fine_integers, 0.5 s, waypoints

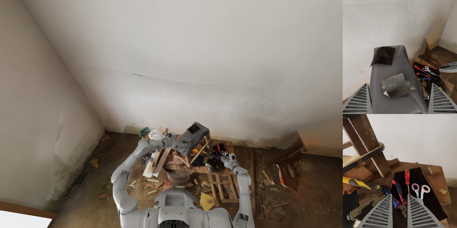R 547 -481 160, 74 8 -67, 6 -100 -5, 28. L 592 -64 403, 49 -65 -58, -78 -63 4, 118. Camera -67 -17 1460, 68 4 -73, 1 -100 -4
54665,-48103,15956,-28050,-507,-12447,2759,59184,-6424,40329,22324,-10324,11284,11834

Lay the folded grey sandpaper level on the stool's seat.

done
